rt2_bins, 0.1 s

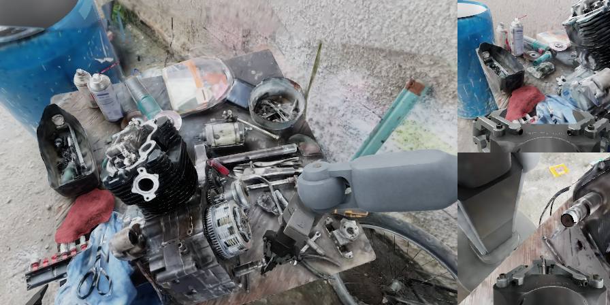R 244 -39 44, -34 42 -84, 69 72 8, 5. L 297 447 235, 74 -33 -59, -40 -92 2, 103. Camera 124 76 901, 48 -10 -87, -20 -98 0

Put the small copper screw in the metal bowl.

0 132 124 133 126 127 126 255 128 128 128 128 128 128 0
